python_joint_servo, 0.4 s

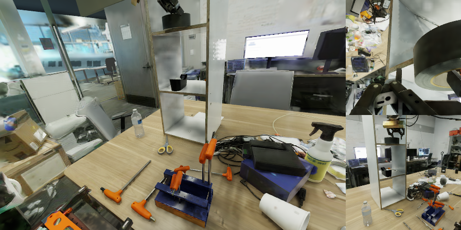R joints 18 14 -8 -74 -33 112 60, 738 23 656, 48 -44 -76, 68 73 0, 68. Camera 126 -340 534, 73 53 -43, 55 -83 -9
arm.servo_j([0.318, 0.247, -0.144, -1.291, -0.568, 1.960, 1.040])
arm.gripper.move(0.068)

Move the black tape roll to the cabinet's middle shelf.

arm.servo_j([0.317, 0.251, -0.144, -1.284, -0.568, 1.954, 1.034])
